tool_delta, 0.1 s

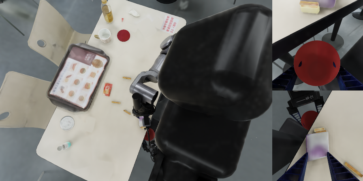R 43 895 -20, 6 87 -48, -99 -1 -14, 47. L 82 1013 -132, -38 52 76, 90 0 45, 78. Camera 928, 0 99 16, 100 0 0

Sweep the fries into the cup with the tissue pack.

R500500500500500500489 L500500500500500500498
